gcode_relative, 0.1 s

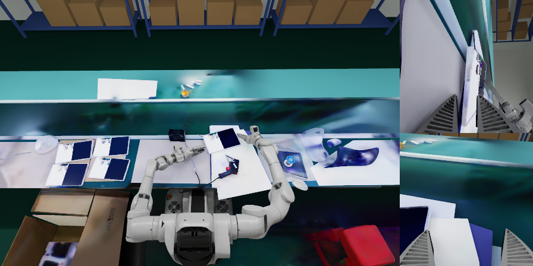R 742 -376 35, 76 14 -64, 19 -98 2, 119. L 616 -50 29, 47 -83 -31, 15 -27 95, 32. Camera -165 -20 1360, 57 0 -82, -2 -100 -1

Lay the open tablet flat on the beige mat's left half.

T1 G91 G1 X0.0 Y0.0 Z0.0 A0.0 B0.0 C0.0 S120.0
T2 G91 G1 X-0.1 Y-0.5 Z-1.7 A0.0 B0.0 C0.0 S32.1
